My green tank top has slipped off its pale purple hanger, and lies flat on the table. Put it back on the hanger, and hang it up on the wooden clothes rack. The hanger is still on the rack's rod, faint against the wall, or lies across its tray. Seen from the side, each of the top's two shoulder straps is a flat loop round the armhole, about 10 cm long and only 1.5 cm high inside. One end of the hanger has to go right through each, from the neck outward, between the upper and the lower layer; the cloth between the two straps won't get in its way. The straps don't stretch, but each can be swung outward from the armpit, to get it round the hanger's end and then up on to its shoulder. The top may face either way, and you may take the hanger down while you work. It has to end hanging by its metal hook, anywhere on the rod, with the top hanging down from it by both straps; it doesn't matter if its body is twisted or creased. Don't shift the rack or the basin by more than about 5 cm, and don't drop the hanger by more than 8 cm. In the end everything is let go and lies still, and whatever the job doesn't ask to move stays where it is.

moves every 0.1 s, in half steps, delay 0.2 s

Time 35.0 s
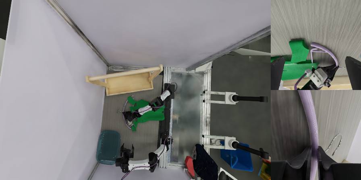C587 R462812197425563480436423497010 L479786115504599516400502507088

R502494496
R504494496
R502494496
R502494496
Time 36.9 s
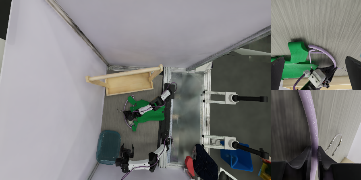C587 R464812199426565480435424495010 L479786115504599516400502507088

R498494494496496504490
R498496494
R498494494
R496494494
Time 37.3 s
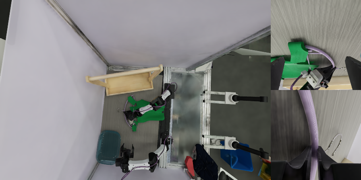C587 R466812198427565479435424494010 L479786115504599516400502507088

R498496496
R498498496
hold
hold
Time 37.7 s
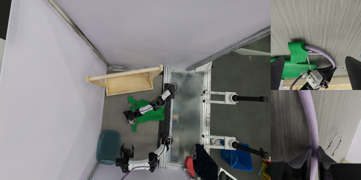C587 R465811198426564477436424494010 L479786115504599516400502507088

hold
hold
hold
R504504502 L520510521500496500460
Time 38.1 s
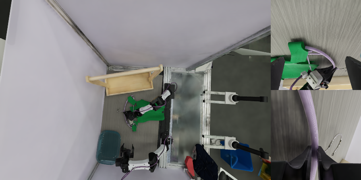C587 R465811198426563477436423494010 L479786115504599516400502507088

R506504502502498500490 L539520539502494500460
R510506501 L554524556504490502460
R512502501500494500490 L545512567505490510460
R514498499500492500490 L533510570505488516460
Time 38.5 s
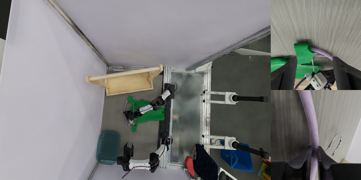C587 R466812198426563477436423493010 L485790117509598517400508506049

R516500497500492500490 L529516570507488516468
R518500495500490500490 L531524570509486511489
R518500495500490500490 L533526570509486509500
R522502494500490500490 L533524572509484509500
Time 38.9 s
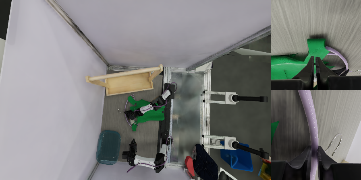C587 R468812198427563474437423491010 L496793127507598518400507503000

R516502495500492500490 L533526572509484509500
R510502495 L531526568511484509500
R506504494 L522524558511486509500
R504504494 L507532544509488507500
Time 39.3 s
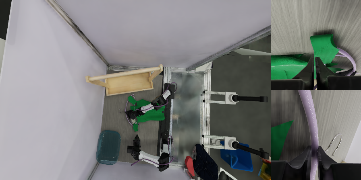C587 R470811198428563472437423489010 L505798136505598520400506499000

R504504494 L494534531507490508500
R504504494 L490536523507492508500
R504504496 L489526517504494506500
R504504496 L489524513504496504500
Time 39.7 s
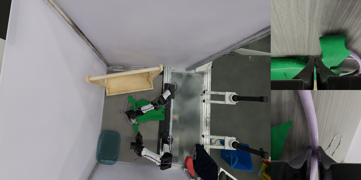C587 R470811198428563471437423489010 L510803142503598522400504495000

R504504496 L487520513504498504500
R504504496 L491526511
R504504498 L497530510
R502504498 L499532510
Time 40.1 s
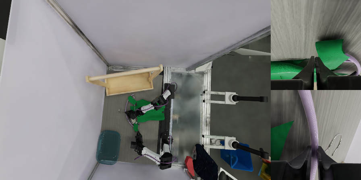C587 R470811198428563471437423489010 L508806142499597522400501493000

R502504498 L499534508
L501534508504500496500
L501532508504500494500
L501526508504500494500
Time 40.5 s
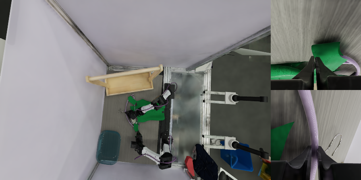C587 R470811198428563470437423488010 L508807142498597523400499493000

L501522508504500494500
L503518508504500494500
L503518508504500494500
L503516508
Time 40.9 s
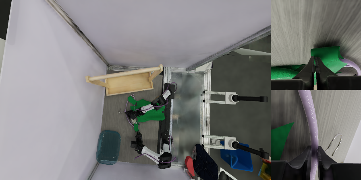C587 R470811197428563470438423488010 L508809142498597523400500493000

L503512508
L502510506
R500502502 L504500502
R500500502 L506488496
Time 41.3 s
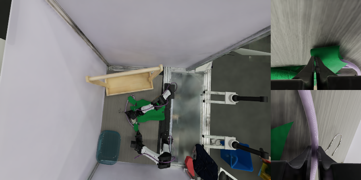C587 R470811197428563470438423488010 L508810142499597523400501493000

L518484501
R500498502 L528482504
L545488515
L560494520
L550502524
L532510526
L501510514
L485512509
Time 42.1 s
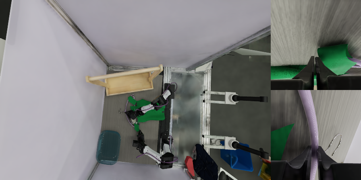C587 R470811197428563470437423488010 L514810144500597524400502492000

L470512506
R498496500 L454510503
R498496500 L440510505
R498496500 L432510505501504508500
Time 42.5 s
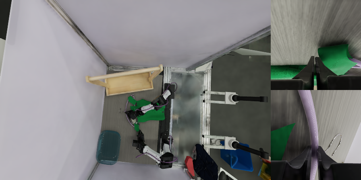C587 R471812198428563471437423488010 L514810144503597524400505492000

R498496500 L422510506499502516500
R498496500 L422510506500502522500
R498496500 L416510506498500526500
R498496500 L410512509498500528500
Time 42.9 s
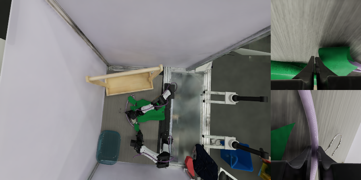C587 R471812198429563471437423488010 L514810144513596524401515494000

R498496500 L404510509498498530500
R498496500 L398510510500498532500
R498496500 L393510512501498534500
R498496500 L391510512501498536500
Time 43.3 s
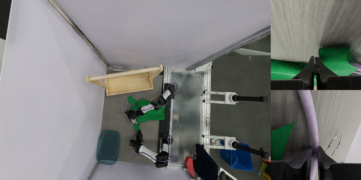C587 R471812198429563471437423488010 L514810144517596524402519494000

R498496500 L391510512501498540500
R498496500 L391512512501496542500
R498496500 L391512512501496544500
R498496500 L391510512501496544500
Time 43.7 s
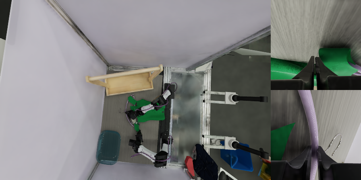C587 R471812198429563471437423488010 L514810144520595523403522495000

R498496500 L391512512501496544500
R498496500 L391512512501496544500
R498496500 L391512512501496544500
R498496500 L391512512501496544500
R498496500 L391512512501496544500
R498496500 L391512512501496544500
L391512512501496544500
R498496500 L391512512501496544500
L391512512501496544500
L391512512501496544500
L391512512501496544500
L391512512501496544500
R498496500498500500490 L408510509501496544500
R498496500 L424508508501496544500
R500496500 L442508504501496544500
R500496500 L458506503501496542500
R500496500 L472504502499496536500
R500496500 L488502499498496528500
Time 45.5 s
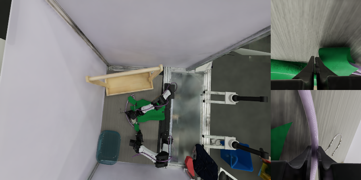C587 R471811197428563470437423489010 L514810144515596524402517495000

L492496499498498520500
L496490498497498514500
L496478498497500510500
L498468496497500508500
